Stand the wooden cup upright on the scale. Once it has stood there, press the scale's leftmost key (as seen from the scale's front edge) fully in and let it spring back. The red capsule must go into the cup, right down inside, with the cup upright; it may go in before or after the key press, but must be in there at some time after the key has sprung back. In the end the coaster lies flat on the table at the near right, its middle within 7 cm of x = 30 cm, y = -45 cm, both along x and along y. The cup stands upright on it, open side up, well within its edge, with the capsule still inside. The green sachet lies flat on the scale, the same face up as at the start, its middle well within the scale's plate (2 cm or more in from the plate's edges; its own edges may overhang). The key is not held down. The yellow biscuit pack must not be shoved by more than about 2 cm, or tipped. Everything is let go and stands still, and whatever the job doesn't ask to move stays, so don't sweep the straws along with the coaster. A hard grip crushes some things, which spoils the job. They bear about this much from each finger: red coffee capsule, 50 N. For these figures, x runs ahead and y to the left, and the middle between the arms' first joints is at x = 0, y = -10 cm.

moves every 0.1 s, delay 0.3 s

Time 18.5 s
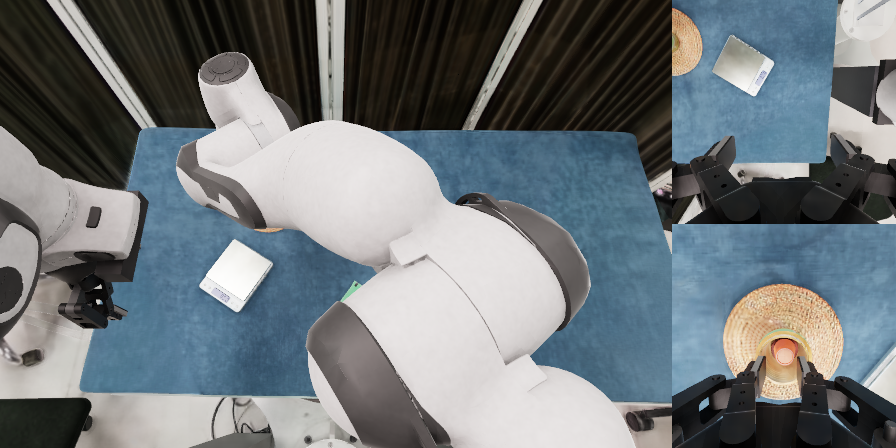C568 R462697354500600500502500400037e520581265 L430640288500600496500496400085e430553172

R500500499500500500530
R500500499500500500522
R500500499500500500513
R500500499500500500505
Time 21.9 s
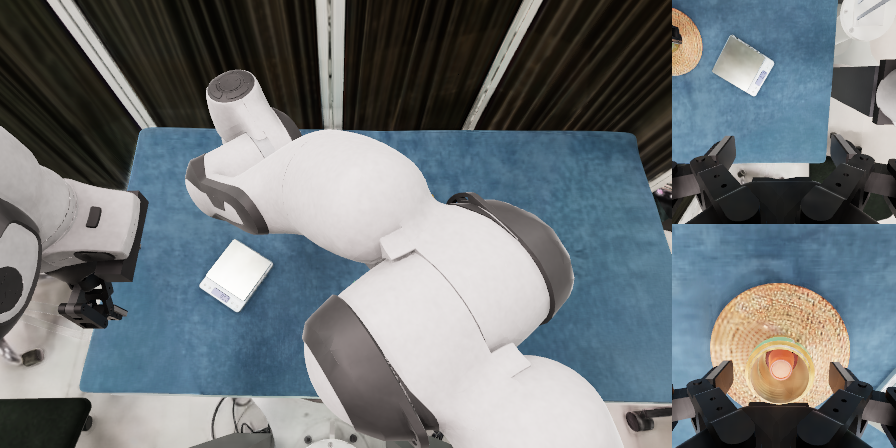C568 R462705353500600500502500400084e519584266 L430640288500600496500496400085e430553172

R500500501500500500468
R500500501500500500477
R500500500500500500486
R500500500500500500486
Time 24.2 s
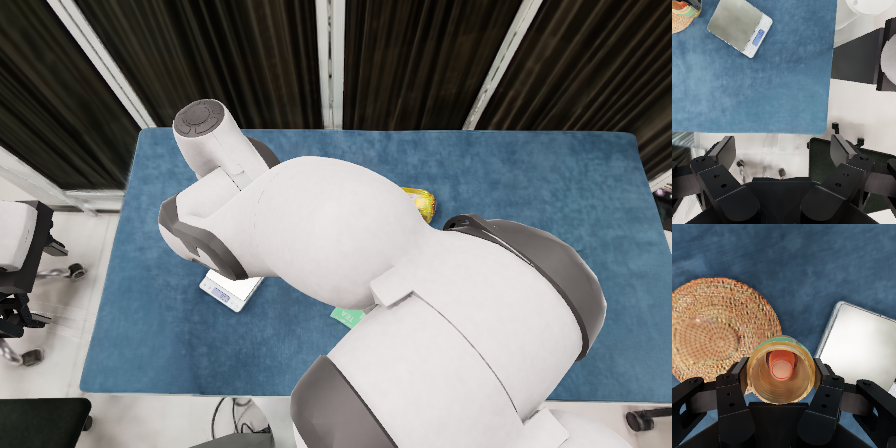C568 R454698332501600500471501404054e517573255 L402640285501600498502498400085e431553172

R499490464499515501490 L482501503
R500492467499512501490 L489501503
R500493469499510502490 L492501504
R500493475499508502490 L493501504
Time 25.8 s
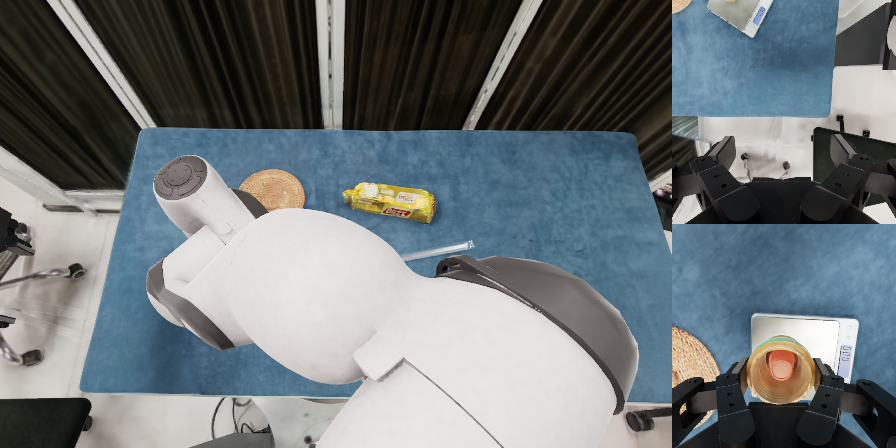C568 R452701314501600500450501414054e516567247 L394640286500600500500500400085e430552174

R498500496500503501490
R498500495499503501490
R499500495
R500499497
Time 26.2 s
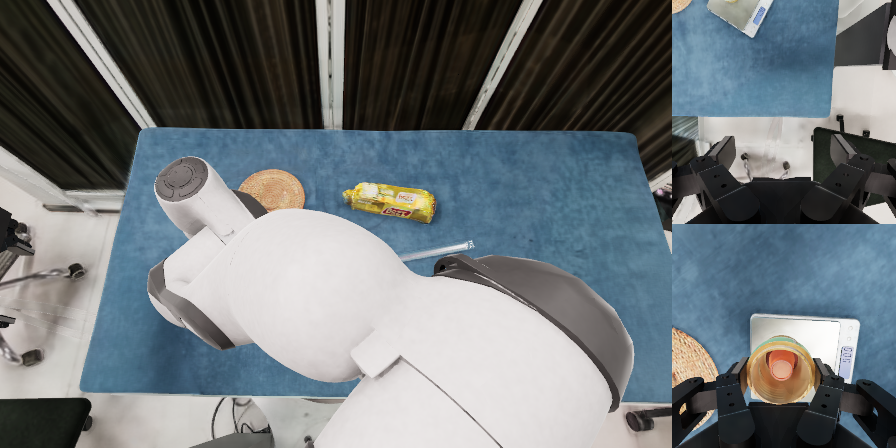C568 R452701314501600501449501414054e516567247 L394640286500600500500500400085e430552174

R501499498
hold
hold
hold
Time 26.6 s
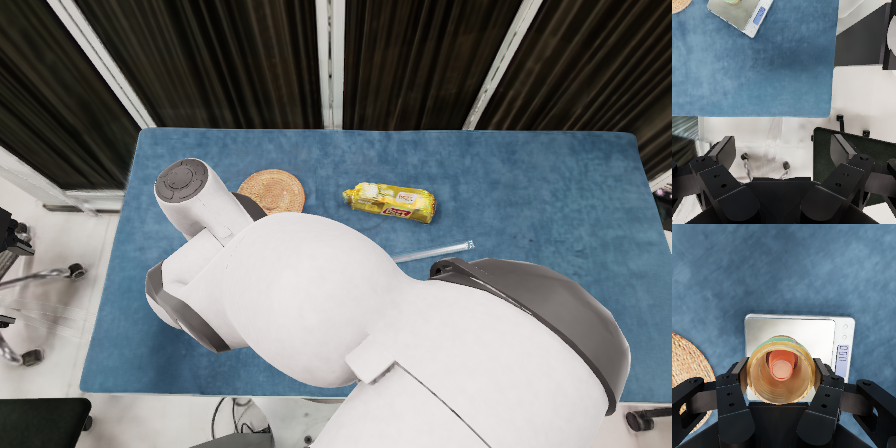C568 R451701313500600500447500415054e515567246 L394640286500600500500500400085e430552174

hold
R500498500
hold
hold
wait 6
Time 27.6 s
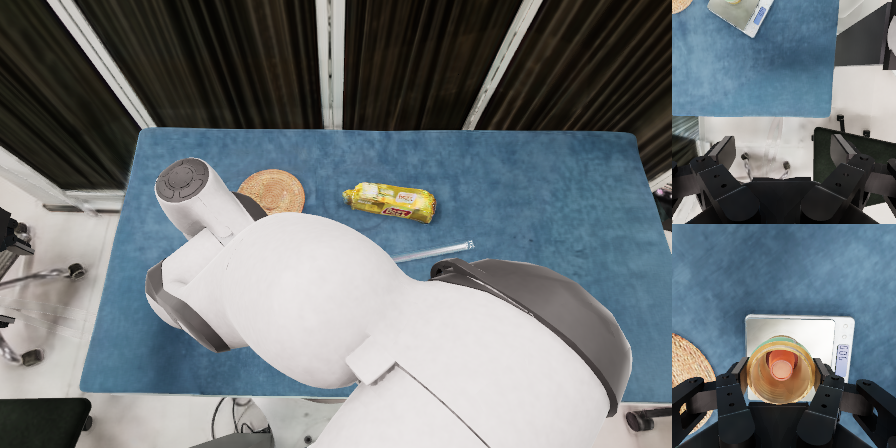C568 R451701313500600500447500415054e516567246 L394640286500600500500500400085e430552173

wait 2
R500499499500500500521
R500499499500500500521
R500498500500500500521
R500498500500500500513
R499486499500500500505 L492500495
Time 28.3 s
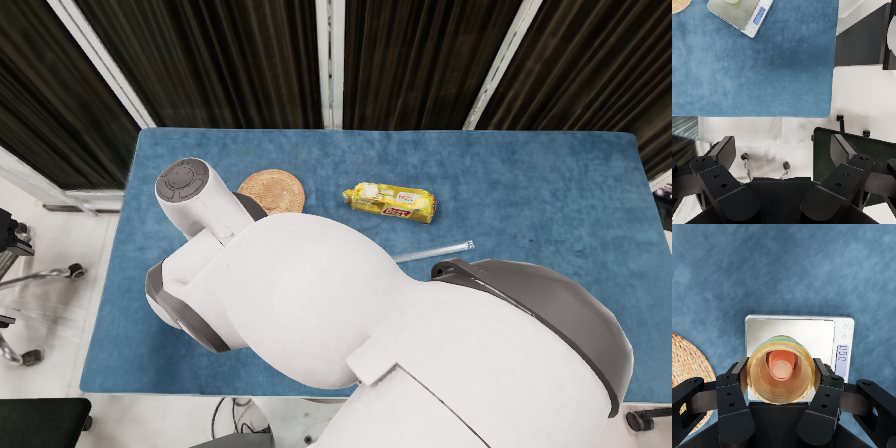C568 R452701313500600500447500415062e516567246 L394640286500600500500500400085e430552173

R499475498 L484500491
R490466494500500500479 L475500486
R482461490499500499478 L470500483
R479465488499500499480 L472500484
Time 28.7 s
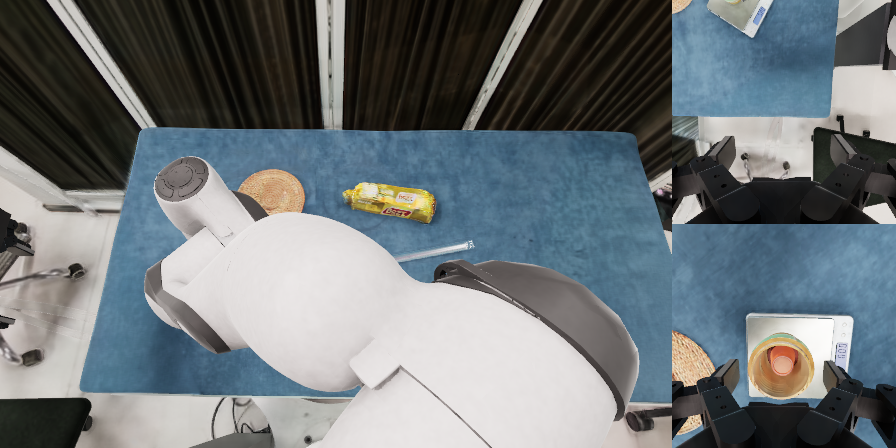C568 R451698314499600501447500415075e517565245 L393640285500600500500500400085e431553173

R470479486499501498460 L473500484
R463494485499501498460 L473499485
R461505486499501498462 L475499486
R464523490499501498460 L477499487
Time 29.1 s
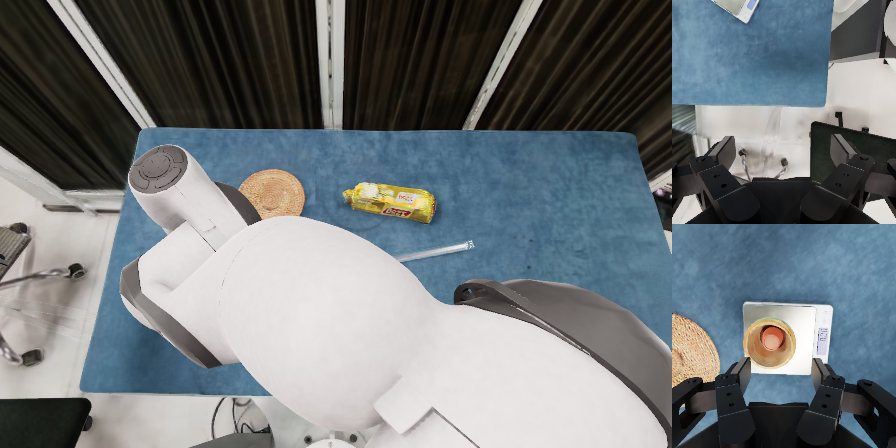C568 R446687311498600501448500414053e518562241 L384640281500600501501501400085e431553172

R471535496499502497464 L480498490
R476541501499502497473 L483497492
R481537506500502498482 L487497495
R484533509500501499491 L490496497
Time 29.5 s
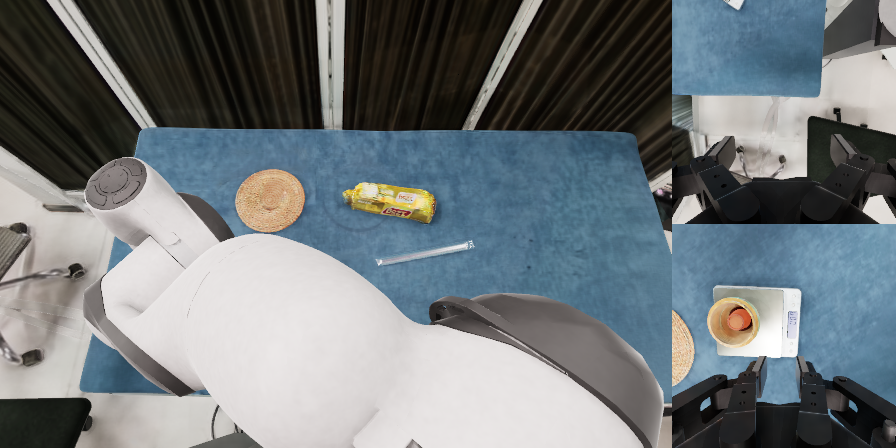C568 R436688304498600500448499414018e515564240 L378641276501600501501501400085e431553171

R487529509 L493496499
R489525509 L495496500
R489522508 L495496500
R490520508 L495496500
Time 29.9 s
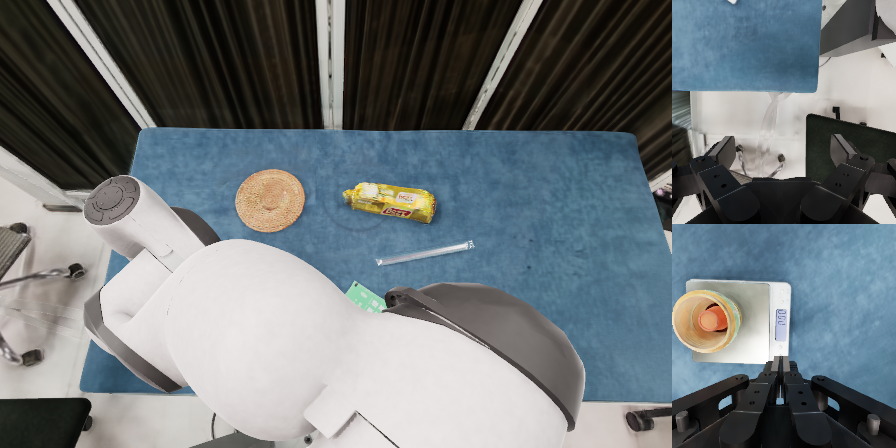C568 R434697303500600499448499415001e510568242 L375641275501600501501501400085e431554171

R490519508 L496497500
R490518507 L497498500
R490518507 L498500500
R490517507
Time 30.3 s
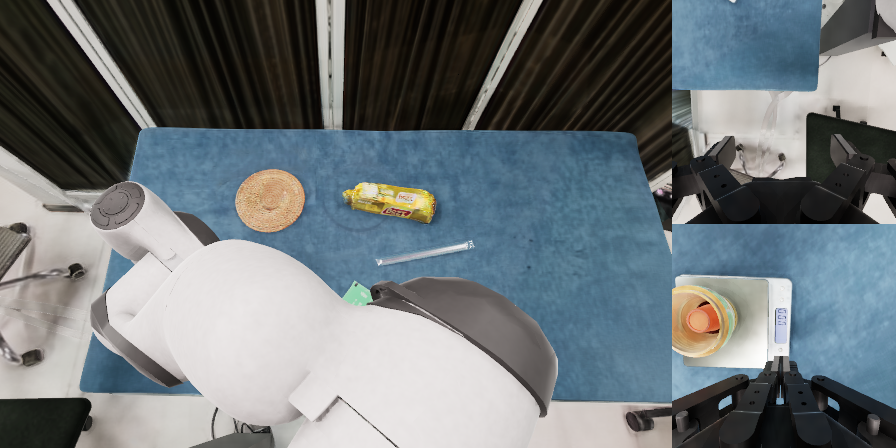C568 R433701304500600499448499415001e508571244 L375640275500600501500501400085e431554171

R490515507
R491512507
R491510507
R491509507
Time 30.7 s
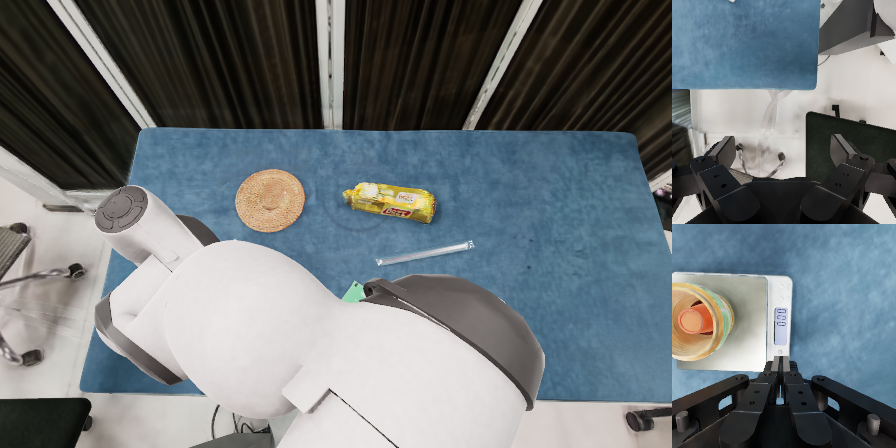C568 R433704304500600499448499415001e507572244 L374640275500600500500500400085e431553171

R491509507
R492509506
R493508506
R496507505
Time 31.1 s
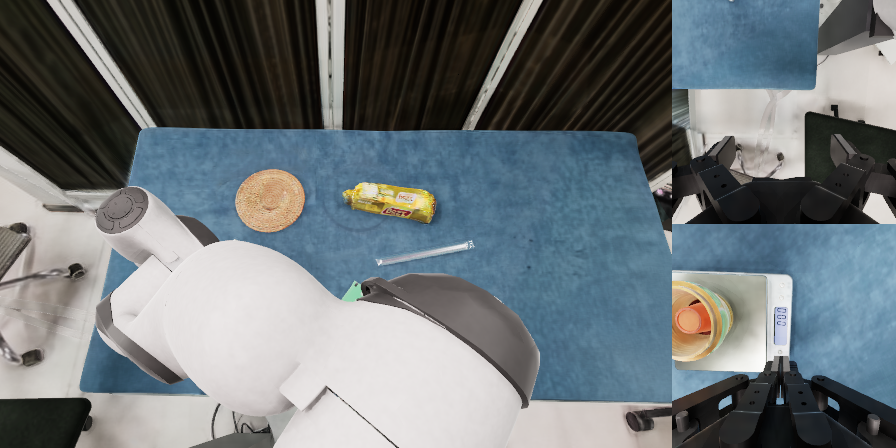C568 R433704304500600499448499415001e507573245 L374640275500600500500500400085e431553172

R498504504
R500501503
R501498502
R502497500
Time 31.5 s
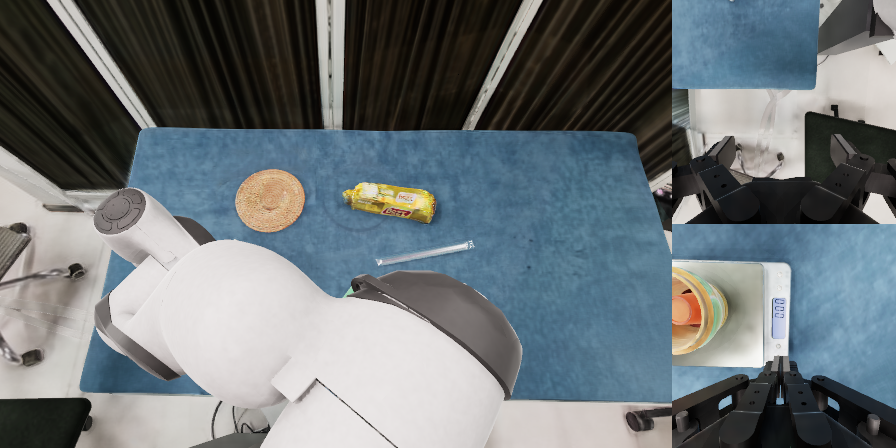C568 R431707305500600499447499415001e506575246 L374640275500600500500500400085e431553172

R502497499
R502498498
R502498498
R502498498
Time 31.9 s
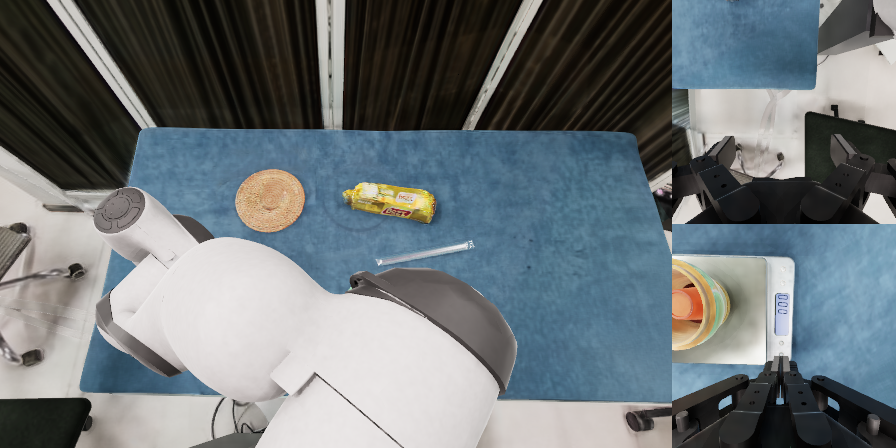C568 R430707306500600500447500415001e505575246 L374640275500600500500500400085e431553172

R502498498
R502498498
R502498498
R502498498
R502498498
R502498498
R502499498
R502499498
R502500499
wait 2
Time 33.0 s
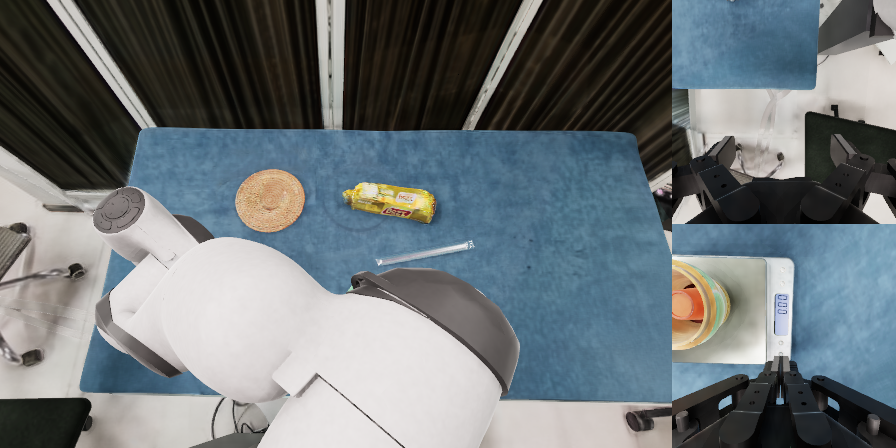C568 R431706305500600500447500415001e506575246 L374640275500600500500500400085e431553172

R499503501
R497506502
R497507502
R497509502
R497510502
R497511502
R496512503
R496512503
R495513503
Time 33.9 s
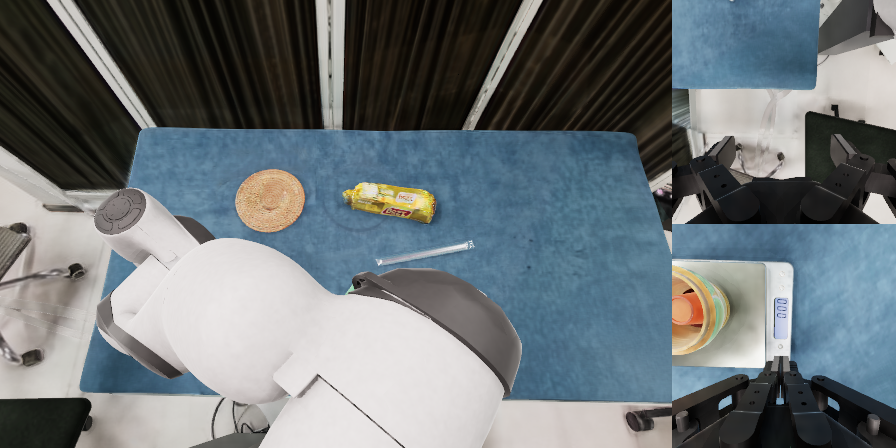C568 R431707305500600499447499415001e506575246 L374640275500600500500500400085e431553172

R495513504
R494513504
R494511505
R493510505
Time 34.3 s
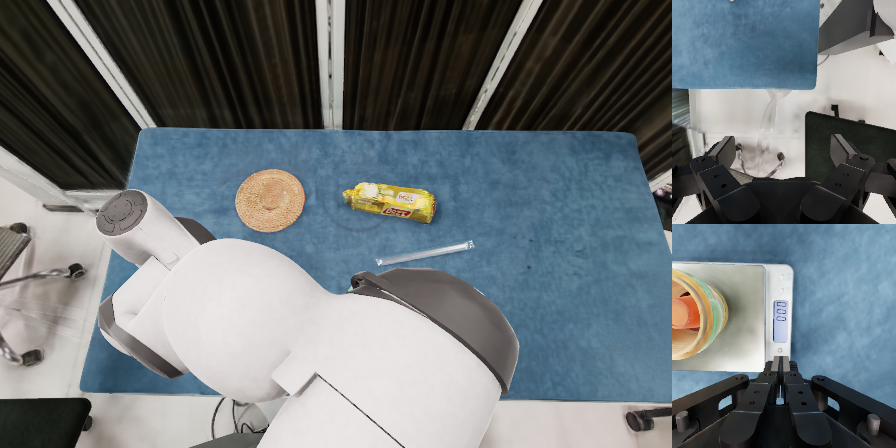C568 R432708305501600499447499415001e505575246 L374640275500600500500500400085e431553172

R493509505
R493509505
R493509505
R494508505
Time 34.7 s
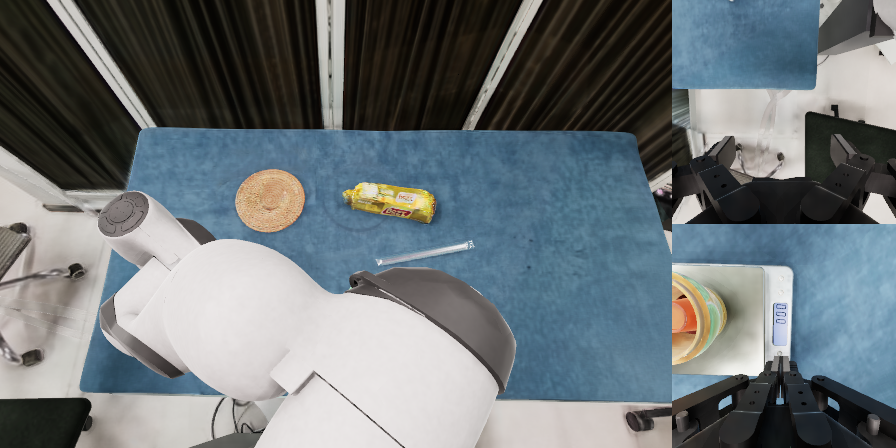C568 R432709304501600498447499415001e505576247 L374640275500600500500500400085e431553172

R494506504
R495504504
R496504503
R497504502
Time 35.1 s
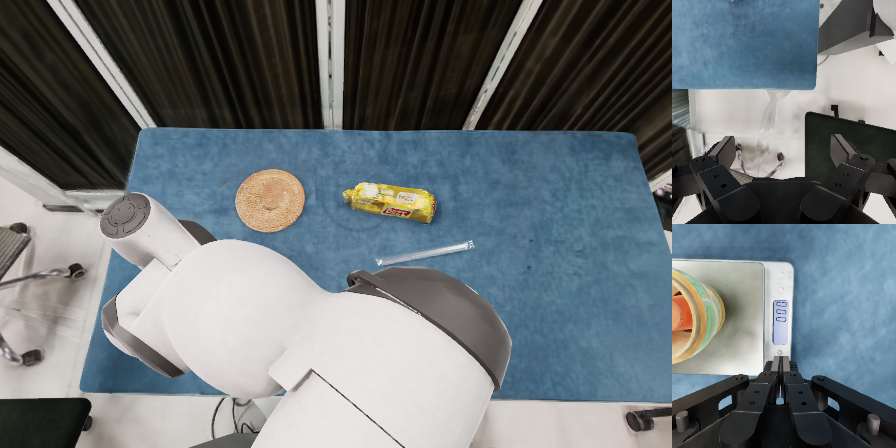C568 R431710305500600499447499415001e505576247 L374640275500600500500500400085e431553172

R498504501
R499504501
R500504500
R500506500
